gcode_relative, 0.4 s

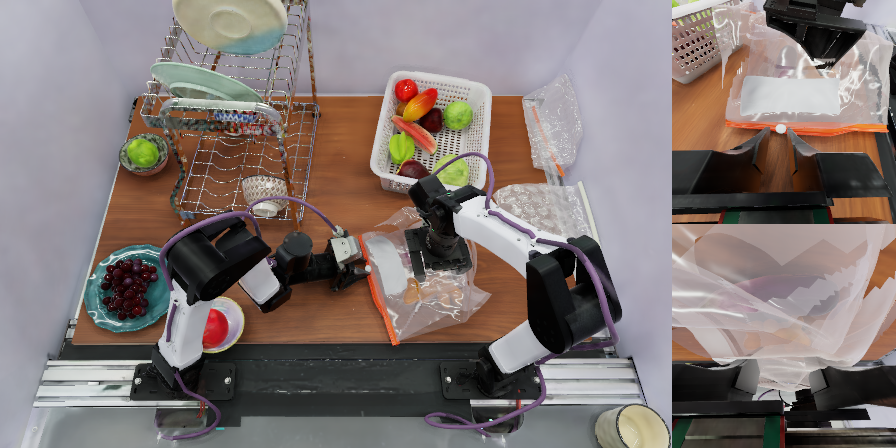R 206 -211 58, 6 -6 -100, 14 -99 6, 63. L 243 -58 25, 27 -94 -23, -96 -28 1, 27. Camera -171 13 954, 49 -1 -87, 0 -100 1

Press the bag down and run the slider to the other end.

T1 G91 G1 X0.0 Y0.0 Z0.4 A0.0 B0.0 C0.0 S63.3
T2 G91 G1 X0.1 Y0.6 Z-0.2 A0.0 B0.0 C0.0 S27.8
